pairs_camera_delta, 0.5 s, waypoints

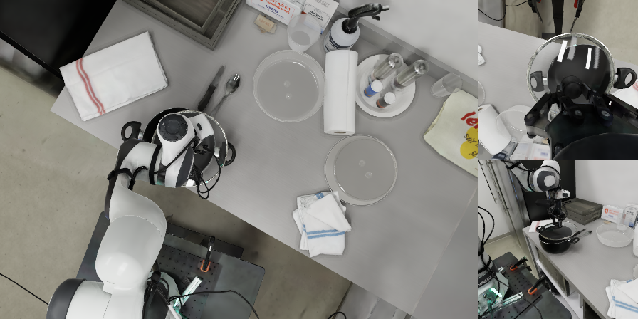R -159 -37 1353, -1 12 99, -96 -27 2, 46. Camera 1544, 1 -8 -100

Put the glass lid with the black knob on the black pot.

position x=-35 y=-12 z=+3 rotation rx=+2.7 ry=+0.5 rz=+0.5 grip=-40
